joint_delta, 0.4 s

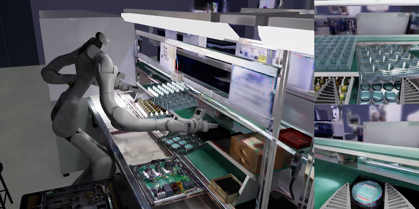R joints -63 -45 10 -90 36 -9 35, 615 -359 224, 85 44 -29, 46 -89 0, 63. L joints 127 -4 -9 -164 -6 17 -6, 345 262 304, 94 1 -34, 1 -100 0, 119. Camera -308 -1707 937, 36 87 -34, 93 -38 0

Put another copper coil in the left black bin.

R299499650362539497518506
